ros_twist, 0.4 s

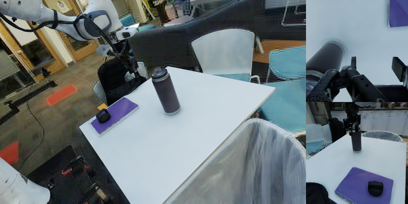R 623 138 233, 0 -1 -100, 12 99 -1, 60. Camera 275 -646 563, 37 77 -52, 73 -59 -34

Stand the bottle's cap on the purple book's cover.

twist: {linear: {x: 0.070, y: -0.230, z: 0.140}, angular: {x: 0.00, y: 0.00, z: -0.35}}
gripper: {position: 0.060}
